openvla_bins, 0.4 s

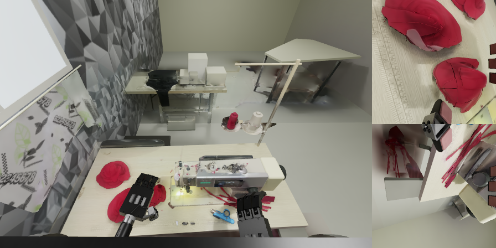R 298 447 660, -28 12 95, 69 -66 29, 106, tips -34 87 165, 41 198 217, 36 224 192, 34 245 163. L -184 418 807, 79 19 58, 50 34 -80, 113, tips -31 -93 162, 45 -213 209, 40 -240 184, 39 -257 151. Base. Camera 884, -1 -73 -68

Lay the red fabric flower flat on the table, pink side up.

128 128 128 128 128 128 231 128 128 128 128 128 128 128 128 128 128 128 128 129 133 133 125 129 127 237 128 128 128 128 128 128 128 128 128 128 128 128 128 128 128
